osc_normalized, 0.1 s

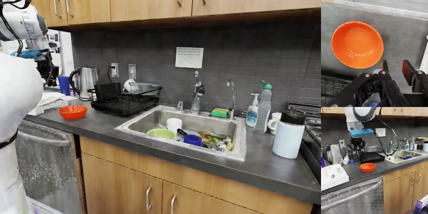R 483 399 175, 17 -5 -98, -3 100 -5, 29. Camera -151 -413 320, 91 32 -27, 34 -94 3

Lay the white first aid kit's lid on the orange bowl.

[0.049, 0.141, -0.028, -0.016, -0.022, 0.001, 0.33]
